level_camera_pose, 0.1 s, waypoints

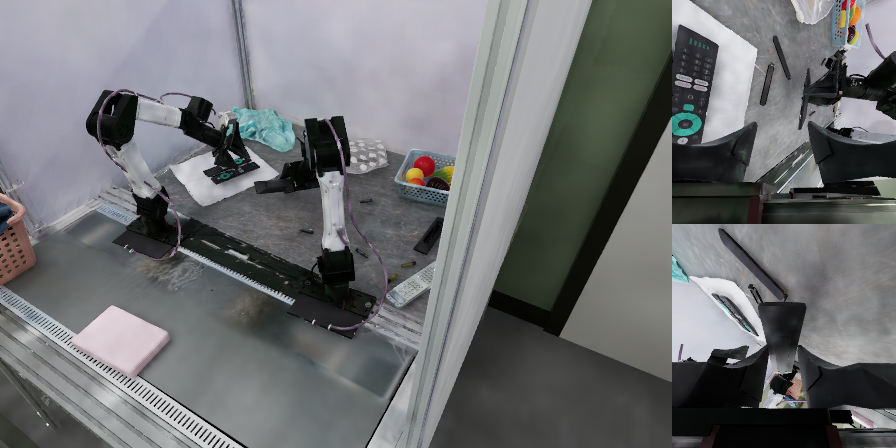R -163 837 1225, -41 80 43, 28 56 -78, 44. L -319 779 1280, 80 58 17, 59 -70 -40, 85. Camera 902, 0 64 77, 100 0 0
R459709556459580543528556422044 L420695570580558517559430460085

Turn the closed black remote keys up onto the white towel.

R457700560445562555523575438000 L425690567590544503543414474086
